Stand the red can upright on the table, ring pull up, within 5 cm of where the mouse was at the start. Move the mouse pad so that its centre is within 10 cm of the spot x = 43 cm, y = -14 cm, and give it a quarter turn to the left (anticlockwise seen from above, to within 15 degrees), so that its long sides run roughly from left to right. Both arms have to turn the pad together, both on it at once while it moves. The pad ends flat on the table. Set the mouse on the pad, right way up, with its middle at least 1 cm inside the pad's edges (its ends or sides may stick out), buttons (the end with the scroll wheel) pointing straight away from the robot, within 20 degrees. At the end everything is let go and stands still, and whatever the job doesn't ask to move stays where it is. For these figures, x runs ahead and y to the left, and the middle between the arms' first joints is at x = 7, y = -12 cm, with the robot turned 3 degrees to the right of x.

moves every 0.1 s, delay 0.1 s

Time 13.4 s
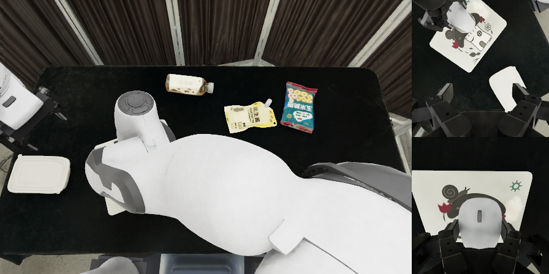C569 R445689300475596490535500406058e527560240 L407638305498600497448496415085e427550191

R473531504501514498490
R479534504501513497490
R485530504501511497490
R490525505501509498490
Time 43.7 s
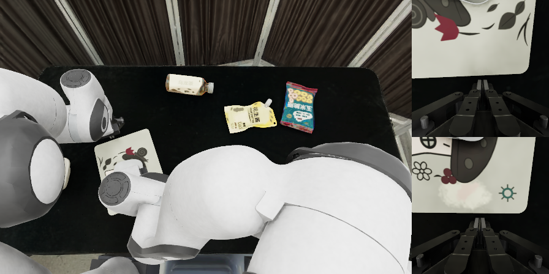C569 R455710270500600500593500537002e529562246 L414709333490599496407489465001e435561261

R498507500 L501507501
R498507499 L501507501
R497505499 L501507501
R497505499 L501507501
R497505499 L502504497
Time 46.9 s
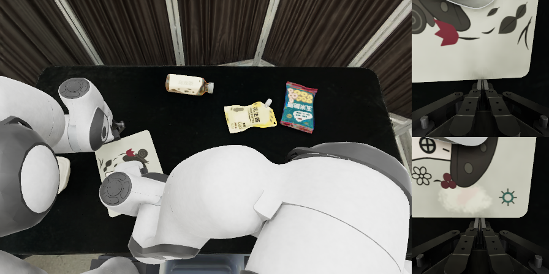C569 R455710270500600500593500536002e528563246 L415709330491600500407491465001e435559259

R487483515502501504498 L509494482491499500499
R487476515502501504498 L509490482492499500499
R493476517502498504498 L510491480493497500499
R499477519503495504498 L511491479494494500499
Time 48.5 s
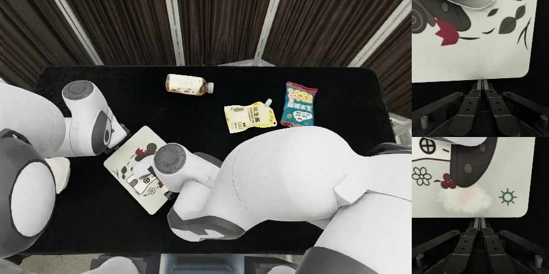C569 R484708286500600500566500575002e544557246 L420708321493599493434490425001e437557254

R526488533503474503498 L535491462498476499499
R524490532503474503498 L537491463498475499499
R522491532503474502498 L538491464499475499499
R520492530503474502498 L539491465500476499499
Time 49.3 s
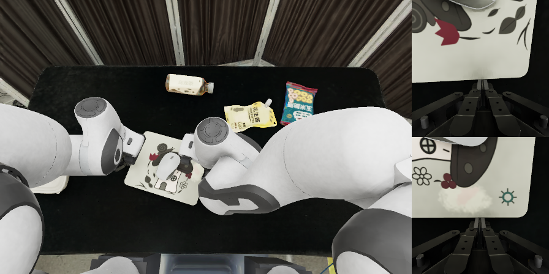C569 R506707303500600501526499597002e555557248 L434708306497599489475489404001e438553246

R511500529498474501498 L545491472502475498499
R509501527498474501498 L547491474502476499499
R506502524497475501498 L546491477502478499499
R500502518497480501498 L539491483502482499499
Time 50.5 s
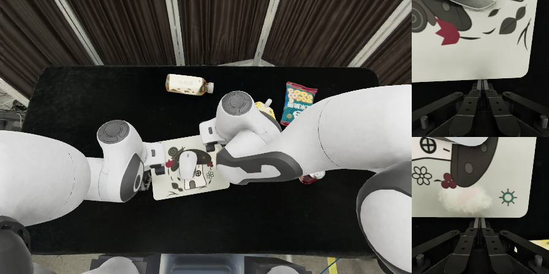C569 R519708319500600501482499598002e565561255 L452709292501599489518489402001e441550238

R489500499497492501498 L523489501503494498499
R488502497497493502498 L521491502503495499499
R487503496497495502498 L519492503503497499499
R486503494497496502498 L517492504503498499499
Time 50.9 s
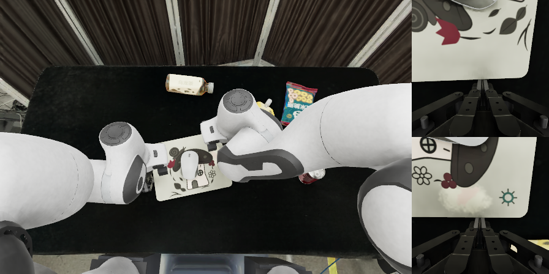C569 R520708321500600501479499598002e565562256 L454709291502599489522489403001e441550238

R486502494497496501498 L516492505504498499499
R486501494497496501498 L516492506504498499499
R486500494497496501498 L516491506503498499499
R486500494497496501498 L517491506503498498499
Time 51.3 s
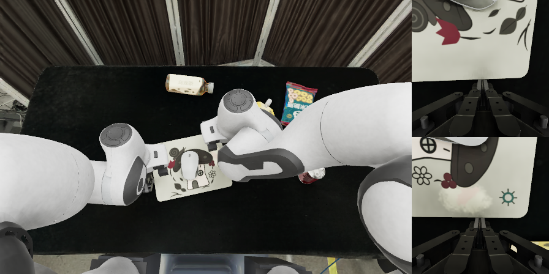C569 R520709321500600501478499598002e566563256 L454709290502599490523490403001e441550238

R486500494497496501498 L517491506503499498499
R486500493497496501498 L517491506503499499499
R486500493497497501498 L516491506503500499499
R486500493497497501498 L516491506503500499499
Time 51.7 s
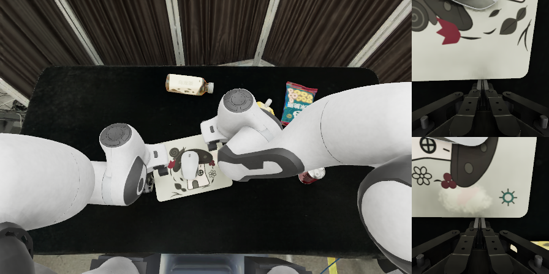C569 R520709321500600501478499598002e566563256 L454709290502599490524490403001e441550238

R495501496497497501498 L506492503503500499499
R503501500497497501498 L497492500503500499499
R511493501497497501498 L490485498503500499499
R518484502498497501498 L484478495
R523468499498497501514 L481465493501500499516
R527456493498498500512 L481455490500499499516
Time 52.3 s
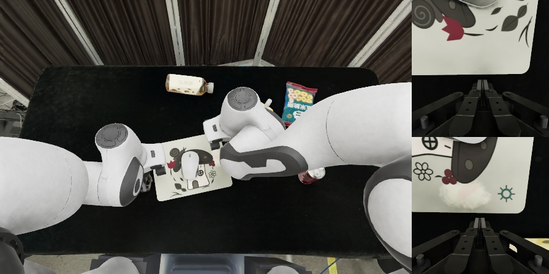C569 R521708322498600500477499597004e568562255 L452707291502600492523492403002e439549235

R529446485498498498521 L485446489500499499531
R531441479499497496512 L487441488500499499522
R534442474499497495524 L488440487500499499531
R539445470499497493515 L488441486500498500523
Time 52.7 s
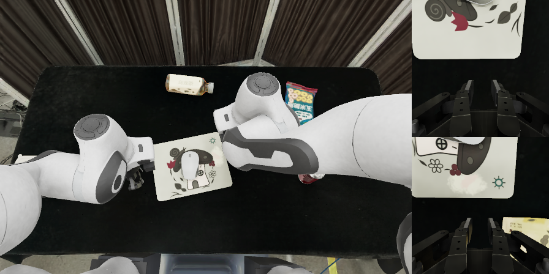C569 R526694323493600500478499597025e567556244 L447694292504600492523491403032e430547220

R545451468499497492523 L488442485501498501532
R550455468499497492516 L487443486501499502524
R552458468500497492515 L486444486501499502533
R553460469500497494509 L485444488500499503524
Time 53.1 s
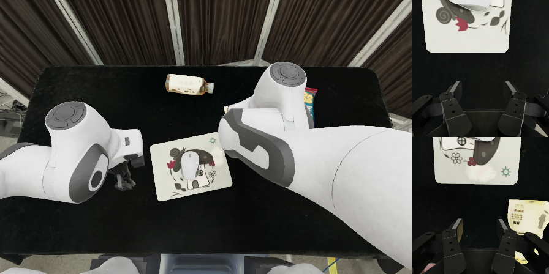C569 R536681317495600499477500597051e551549224 L445679290506600492523491403064e424548200

R549464470500497496515e467502443 L487459490500499503516
R545467471499497498509e481502450 L489474492500499503508
R531476474499497499505 L491487492499499504500
R527479475499497500509 L492495492498499504500
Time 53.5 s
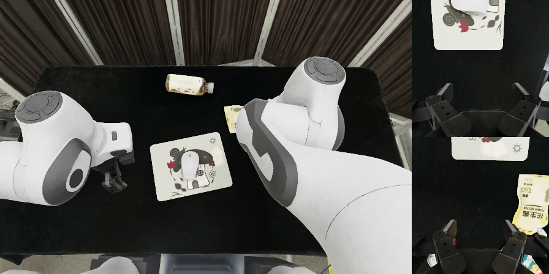C569 R551670313499600500477500597067e541548210 L443668289507600494523493403084e421552187

R524481476498497500509e499501470 L492498493498499504500
R523482476498497500506e503501471 L492499493498499504500
R516486479498497500500 L494498495498499503500
R513489481498497501508 L496497496
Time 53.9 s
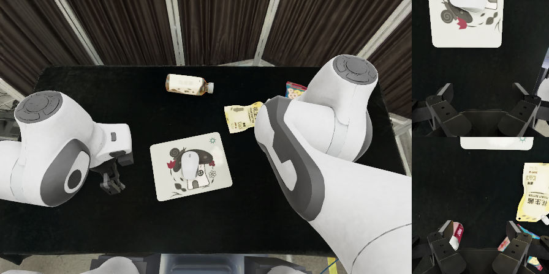C569 R560665309500600500478500597077e542548204 L442667288505600493523492403084e421553186

R510490481498497501508 L498497499
R510490482498496500505e508500481 L499498500
R509490482498496500500e511500481
R506492483498497500500
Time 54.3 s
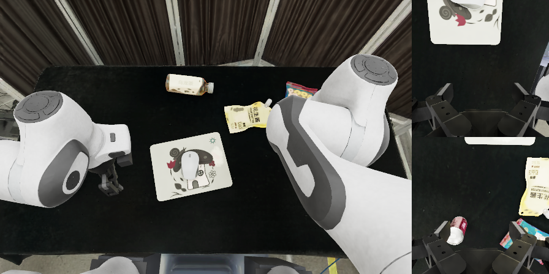C569 R565662307500600501477499597085e544548201 L441667287503600492524492403084e420553185

R504493484498498501500
R504493485
R504493485e510501484
R504493485498498500500e513500484
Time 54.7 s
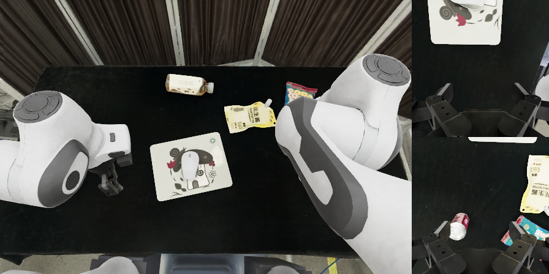C569 R567660306499600501476499597085e547548199 L441667287504600492524492403084e420553185

R500495486498498500500
R497497487
R495498487
R495498488
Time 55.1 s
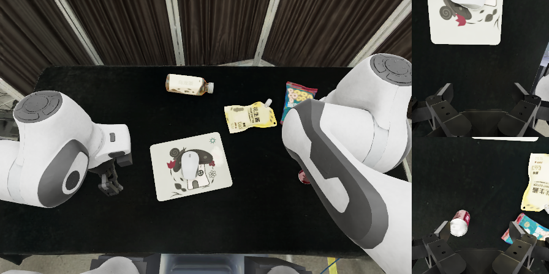C569 R569659306499600501475499597085e550547198 L441667287504600492524492403084e420553185

R496498488
R497498490
R498498493
R499498496
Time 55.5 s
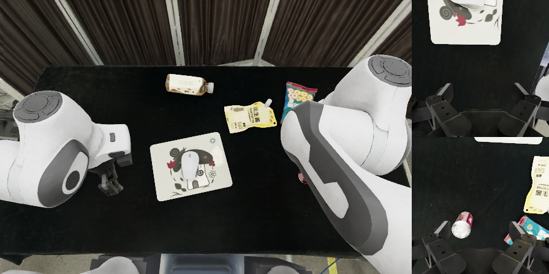C569 R568659303499600499475501597085e550548196 L441667287504600492524492403084e420553185

hold
hold
hold
hold
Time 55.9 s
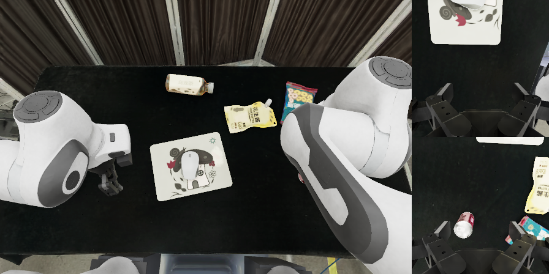C569 R568659302500600499475501597085e549548195 L441667287504600492524492403084e420553185

hold
hold
hold
hold
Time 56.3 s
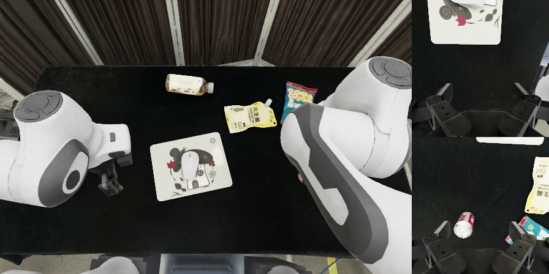C569 R568659302500600499475501597085e549548195 L441667287503600492524492403084e420553185

hold
hold
hold
hold
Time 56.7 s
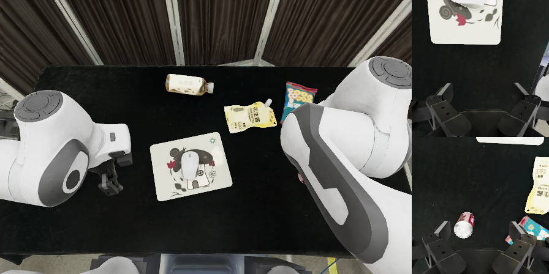C569 R568659302500600499475501597085e549548195 L441667287503600492524491403084e421553185

hold
hold
hold
hold
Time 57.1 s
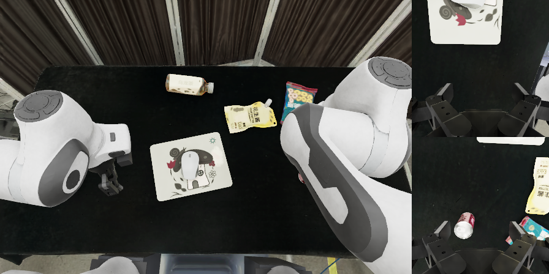C569 R568659302499600499475501597085e549548195 L441667287503600492524491403084e421553185

hold
hold
hold
hold
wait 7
done
